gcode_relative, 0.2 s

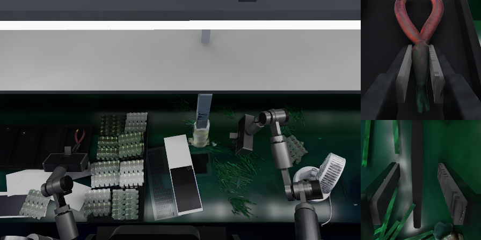R 495 -290 14, 4 20 -98, 99 -17 1, 32. L 484 443 28, 79 1 -61, 1 -100 0, 14. Camera 32 -43 1169, 46 0 -89, 0 -100 0

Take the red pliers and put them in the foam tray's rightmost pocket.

T1 G91 G1 X0.3 Y0.2 Z0.1 A-0.1 B-0.1 C-0.1 S0.0
T2 G91 G1 X0.5 Y1.0 Z0.6 A0.0 B-0.1 C0.1 S27.6
